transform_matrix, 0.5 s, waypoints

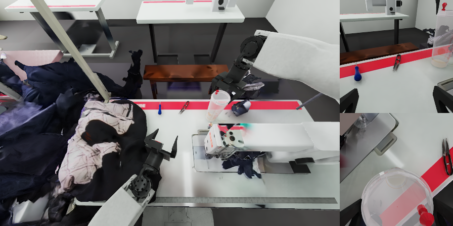R 651 -182 187, -22 22 -95, 71 70 -1, 83. L 496 63 120, 92 -38 -10, -38 -92 1, 88. Camera 305 41 622, 51 2 -86, 1 -100 -2
right matrix: -0.668 0.710 -0.223 0.651 0.676 0.704 0.218 -0.182 0.311 -0.005 -0.950 0.187; gripper: 0.083
left matrix: 0.096 -0.383 0.919 0.496 -0.028 -0.924 -0.382 0.063 0.995 0.011 -0.099 0.120; gripper: 0.088

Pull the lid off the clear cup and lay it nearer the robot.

right matrix: -0.666 0.714 -0.216 0.657 0.677 0.701 0.226 -0.185 0.313 0.004 -0.950 0.210; gripper: 0.079
left matrix: 0.088 -0.386 0.918 0.499 -0.037 -0.922 -0.385 0.063 0.995 0.000 -0.096 0.123; gripper: 0.090
